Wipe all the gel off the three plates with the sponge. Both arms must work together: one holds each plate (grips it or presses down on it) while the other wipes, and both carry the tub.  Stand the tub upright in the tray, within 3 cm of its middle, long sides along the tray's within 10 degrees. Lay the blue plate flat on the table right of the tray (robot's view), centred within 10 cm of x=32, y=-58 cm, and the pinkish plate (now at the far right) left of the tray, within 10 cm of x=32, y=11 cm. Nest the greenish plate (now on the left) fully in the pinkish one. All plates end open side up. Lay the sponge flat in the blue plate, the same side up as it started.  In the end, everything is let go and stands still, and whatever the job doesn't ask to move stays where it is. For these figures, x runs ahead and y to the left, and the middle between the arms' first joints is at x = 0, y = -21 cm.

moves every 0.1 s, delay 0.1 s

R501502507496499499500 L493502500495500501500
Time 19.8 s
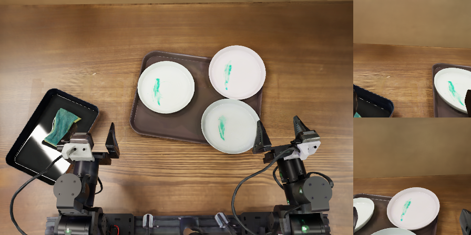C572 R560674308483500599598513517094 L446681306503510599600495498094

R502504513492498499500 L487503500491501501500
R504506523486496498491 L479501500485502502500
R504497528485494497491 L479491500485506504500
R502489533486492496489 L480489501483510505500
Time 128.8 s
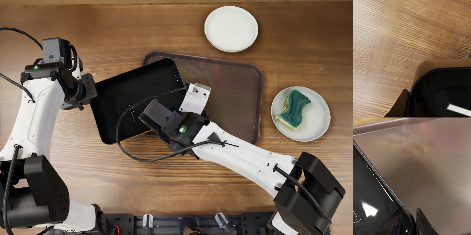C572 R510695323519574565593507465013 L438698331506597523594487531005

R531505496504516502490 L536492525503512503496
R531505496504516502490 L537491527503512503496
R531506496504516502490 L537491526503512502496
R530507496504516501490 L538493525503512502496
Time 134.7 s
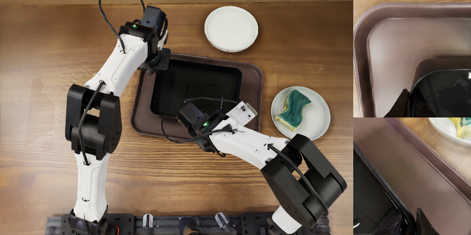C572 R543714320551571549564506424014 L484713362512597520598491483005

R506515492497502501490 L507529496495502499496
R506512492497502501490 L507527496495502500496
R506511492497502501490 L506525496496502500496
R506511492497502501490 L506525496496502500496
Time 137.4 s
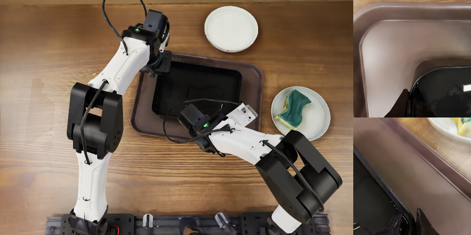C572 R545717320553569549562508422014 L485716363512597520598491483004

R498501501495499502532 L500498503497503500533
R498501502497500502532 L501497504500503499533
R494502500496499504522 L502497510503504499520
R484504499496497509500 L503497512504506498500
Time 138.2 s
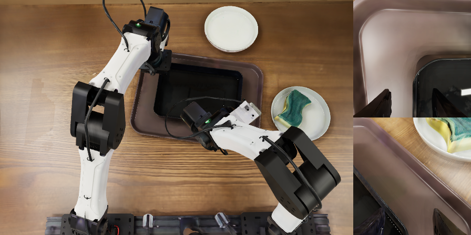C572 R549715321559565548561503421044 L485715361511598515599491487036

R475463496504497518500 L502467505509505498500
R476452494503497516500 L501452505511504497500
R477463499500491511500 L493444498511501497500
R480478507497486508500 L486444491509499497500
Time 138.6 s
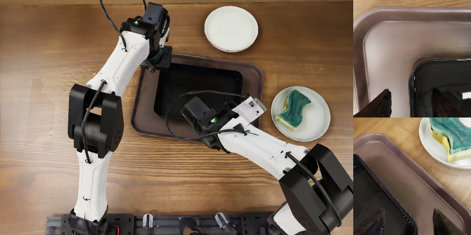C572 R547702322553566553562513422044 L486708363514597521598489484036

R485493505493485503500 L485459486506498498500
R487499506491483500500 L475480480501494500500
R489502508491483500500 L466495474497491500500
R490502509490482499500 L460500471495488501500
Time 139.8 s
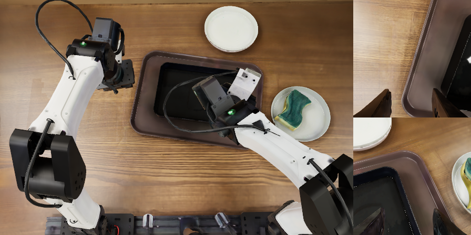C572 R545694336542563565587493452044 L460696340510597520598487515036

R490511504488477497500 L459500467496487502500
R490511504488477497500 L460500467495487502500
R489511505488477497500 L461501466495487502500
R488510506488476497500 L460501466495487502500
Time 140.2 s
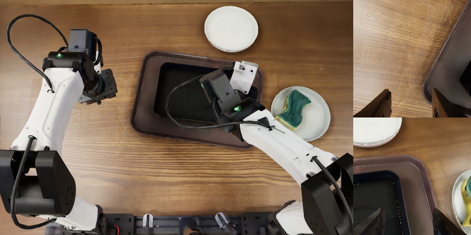C572 R546694340538564567592481465044 L448695331508598517595488530036

R487510507489476497500 L460502465495487502500
R486510508489476498500 L461502466495487502500
R485510508489476498500 L462502465495488502500
R483509510490475498500 L462503465495488502500
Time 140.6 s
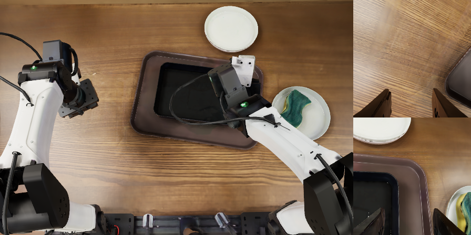C572 R548695343534565568594471481044 L436695321506599513589489544036

R481508512491475499500 L462503464495488503500
R481507513491475499500 L462503464495489503500
R481505515491475499500 L462503464494490503500
R480503516492475499500 L462503463494490503500
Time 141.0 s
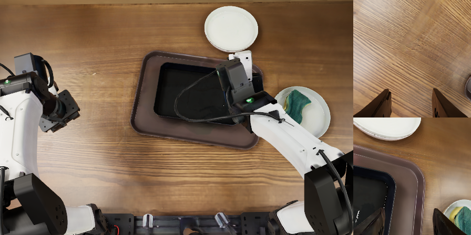C572 R549696346530568567592461498044 L425695312504599509580491559036

R479502517493475500500 L463504463494491502500
R479503516493474500500 L464504462494491502500
R479503516493474500500 L465504463494492502500
R478502516493474500500 L467504463493492502500
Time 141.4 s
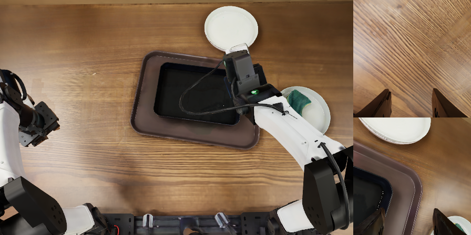C572 R550696351525570567588454515044 L413695303504600505570494571036

R478501518492472499496 L469503465493493502500
R478501520492470498500 L471503467494494502500
R479502521491468496500 L481503477495498502500
R479503520490467496500 L490503485496501502500
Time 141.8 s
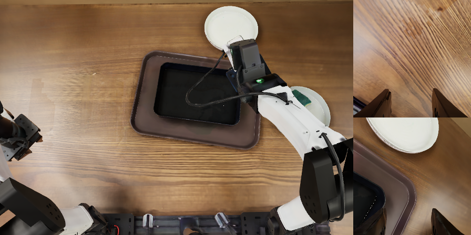C572 R551695357520572566579448533041 L403695294503600502562497579036

R478502520490466496500 L496503491497503501500
R478501521491466496500 L497503492497502501500
R477500521492466497500 L497503492497502501500
R478501520492466497500 L497503492497502501500
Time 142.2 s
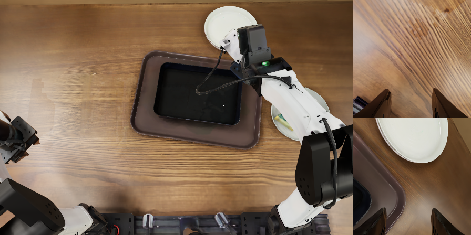C572 R551695364514577562562444555041 L402695293502600501562498579036

R478501520492466497500 L498503493497501501500
R478500520492466497500 L499503494
R478500521493466497500 L500503496
R478500521493466498500 L501502497
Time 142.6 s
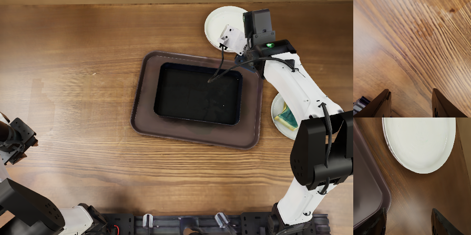C572 R552695370510582557540444573041 L401696292501600499563500578036

R478500521493466498500 L501502498
R478500520493467498500 L501501499
R479500520493467498500
R479500521493467498500
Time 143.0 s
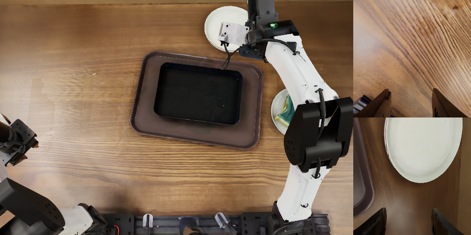C572 R553695377507586550514449585041 L402696291501600498563501578036

R479512517494472501500
R478522513494478504500
R478528506493483506500
R478525504494486508500
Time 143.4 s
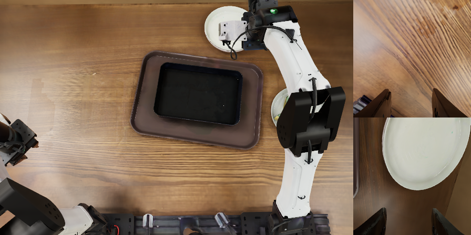C572 R553698382506589545493455589041 L402696291501600498563501578036

R479520502495489509500
R479515501497491510500
R479514500497492511500
R478513500497493511500
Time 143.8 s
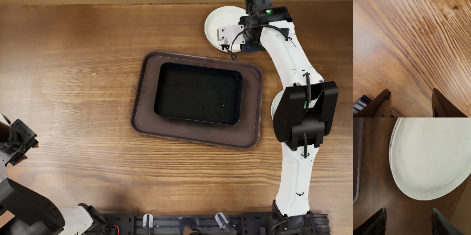C572 R553704383506591541487459591041 L402696291501600498563501578036

R479516500497493511500
R479516500497494511500
R479515500497494511500
R479513499497494511500
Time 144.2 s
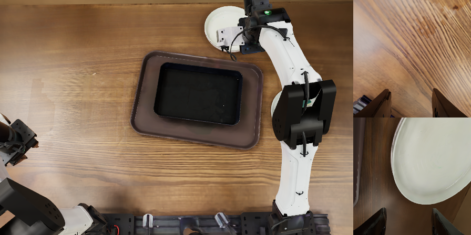C572 R553706383506591540487461591041 L402696291501600498563501578036

R479511499498494511500
R479508500498494512500
R479507499498494511500
R479507498498494511500
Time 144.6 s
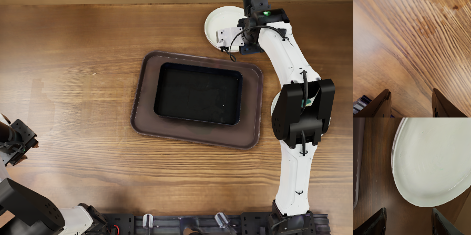C572 R553707384506591540487461591041 L402696291501600498563501578036

R479507498498494511500
R480507498498494511500
R482507498498495509500
R486505497498496508500
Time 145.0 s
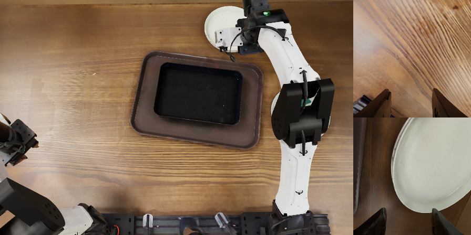C572 R551708384501592540487461591041 L402696291501600498563501578036

R489503498498497506500
R492501498499498504500
R496501499
hold
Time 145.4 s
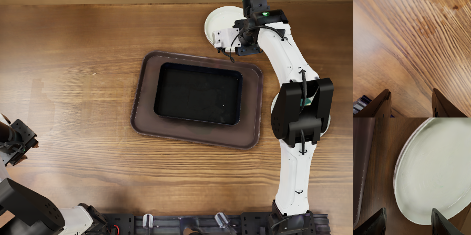C572 R548709383495592538486462591041 L402696291501600498563501578036

hold
hold
hold
R499508500
R497517500498500499500
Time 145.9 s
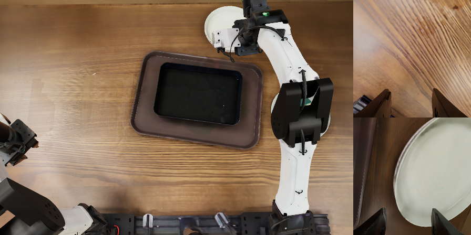C572 R548709383494592538486461591041 L402696291501600498563501578036

R497518499
R497522497496500499500
R497519499
R497516500498501499500
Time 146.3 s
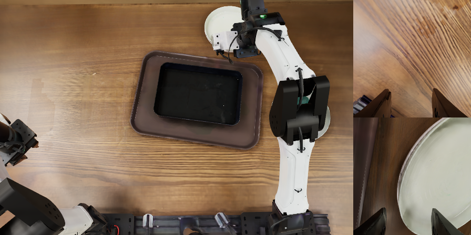C572 R548714384494593536486463592041 L402696291501600498563501578036

R498516498
R498516497497501499500
R498513498
R498511499
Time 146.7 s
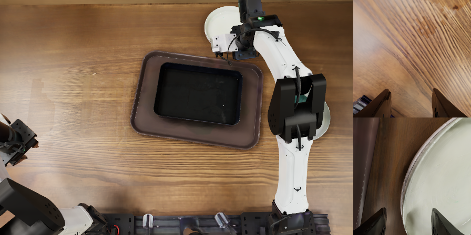C572 R548718384495594535486465593041 L402696291501600498563501578036

R498512498498501499500
R498514496497501499500
R499512496497501499500
R498507497
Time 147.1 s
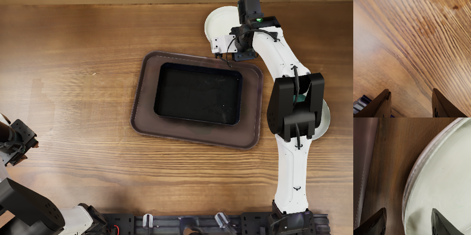C572 R548721384495594534486466593041 L402696291501600498563501578036

R498503498
R498502498
R498502498
R498502498
R498502498
R498502499
hold
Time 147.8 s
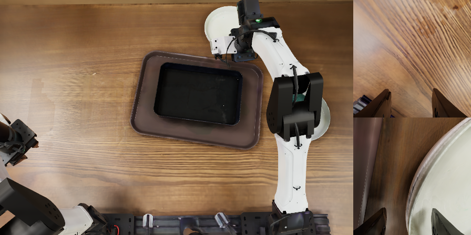C572 R547722383495594533486467593041 L402696291501600498563501578036

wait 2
R501498501
R501498501
R500498501
R500498501
R500498501
R500498501
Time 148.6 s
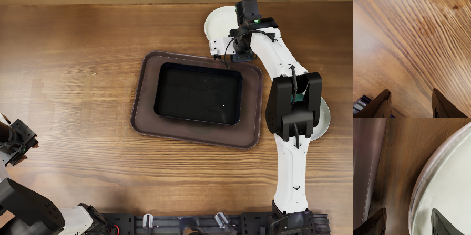C572 R547723383495595532487467594041 L402696291501600498563501578036

R500498501
R500498501
R500498501
R500498501
R500498501
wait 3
R500499501501500500460
R500499501501500500460
R500499501500500500485
hold
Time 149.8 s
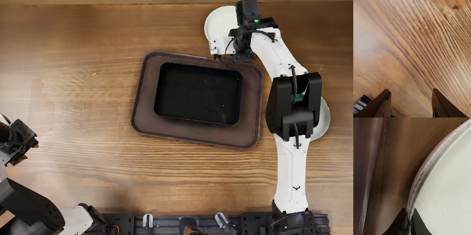C572 R547723383495594533487467593005 L402696291501600498563501578036

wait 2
R500487502503499500496
R500474503506499501496
R499459505509499501496
R499443506511500502496
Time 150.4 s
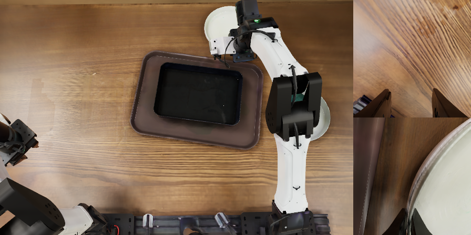C572 R547722383495594533487467593006 L402696291501600498563501578036

R498425505513499502496
R497415502513499502496
R485428495510497501496
R473444489509495501496
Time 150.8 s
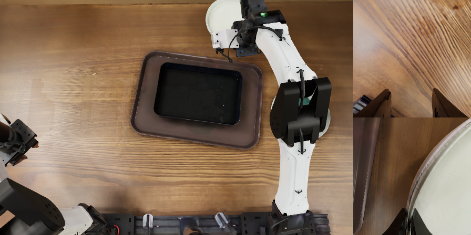C572 R547708383495593537487462592006 L402696291501600498563501578036

R464459481507494501496
R462472474503494501496
R466481472501495501496
R469485472501496500496
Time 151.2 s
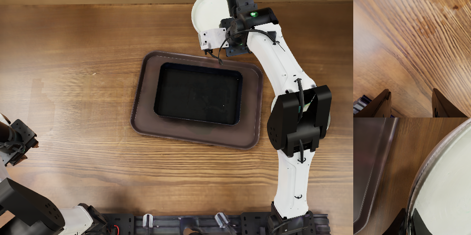C572 R535699377491591540479459589006 L402696291501600498563501578036

R480486478
R479484478501499500496
R477483477501498501496
R472484472501497500496
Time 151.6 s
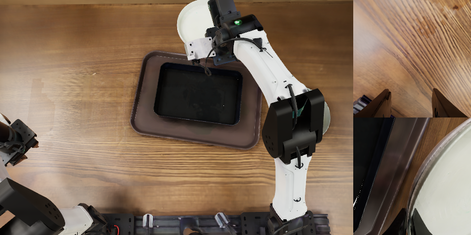C572 R525700370490592537474462589006 L402696291501600498563501578036

R478484477
R478485477501498501496
R477486475501498501496
R474487472500498500496
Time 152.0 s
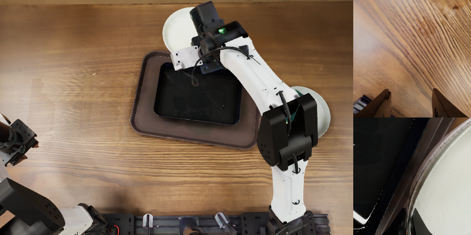C572 R516699362489593534469464588006 L402696291501600498563501578036

R479486477
R478486477501498501496
R477485477502498502496
R474486473502497501496
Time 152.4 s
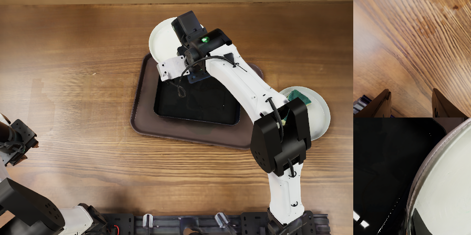C572 R507700355488594531464466587006 L402696291501600498563501578036

R479486477502498501496
R479487477501498501496
R479487476501498501496
R474487474502498502496
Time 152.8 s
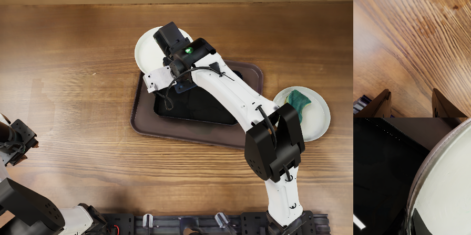C572 R497700347487595529459468585006 L402696291501600498563501578036

R478486480502498502496
R478487479502498502496
R477487479502498502496
R472487478502498503496
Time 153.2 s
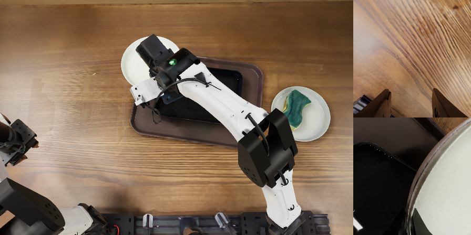C572 R489700339486595528455469584006 L402696291501600498563501578036

R476487482502498503496
R474487483503498503496
R472488484503498503496
R467490480503497503496
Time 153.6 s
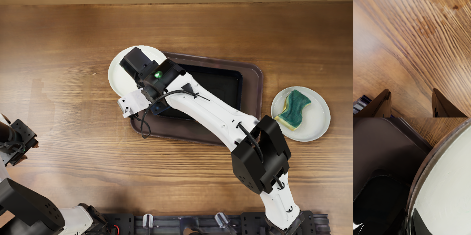C572 R480699331484595527450469581006 L402696291501600498563501578036

R473493485502498503496
R474498484501498502496
R472499484501498501496
R467499481502498502496
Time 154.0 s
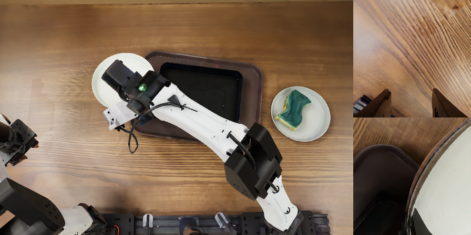C572 R471698324481595527447468578006 L402696291501600498563501578036

R473497485502498502496
R473497484502498502496
R471496485502498502496
R467497482502498502496
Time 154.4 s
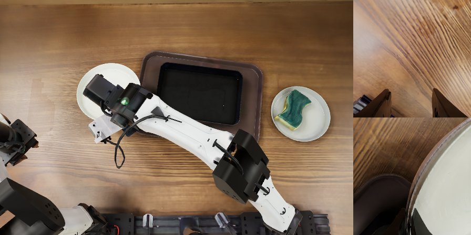C572 R462699317479594526443467575006 L402696291501600498563501578036

R474498484502498502496
R473499483502498502496
R471498484502498502496
R466498482502498503496
